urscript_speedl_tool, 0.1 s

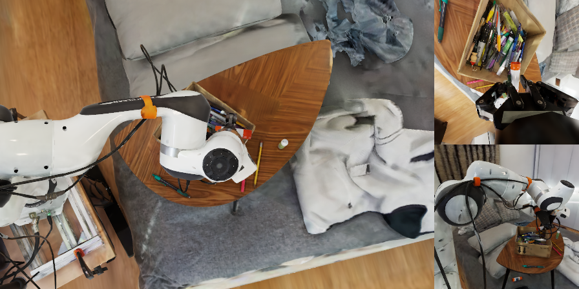R 34 1131 234, 8 92 38, 13 -38 91, 25. Camera 1290, 0 98 18, 100 0 0

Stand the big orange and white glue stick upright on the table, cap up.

speedl(in_tool([-0.084, -0.033, -0.015, -0.55, -0.53, -0.77]), a=5)
rq_move(254)
